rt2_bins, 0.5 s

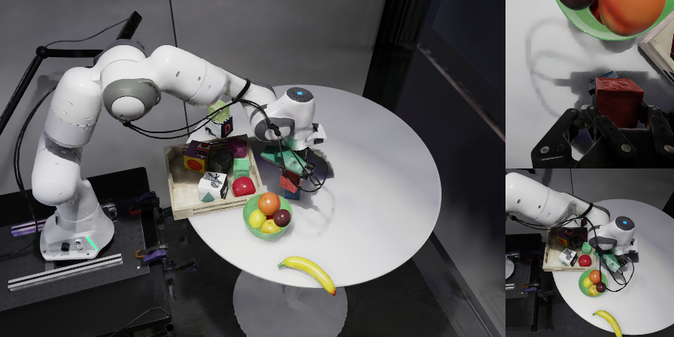R 650 -38 90, 0 -2 -100, -65 76 -2, 48. Camera 282 -898 1222, 17 63 -76, 96 -27 0

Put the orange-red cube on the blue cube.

0 129 128 128 129 129 129 232
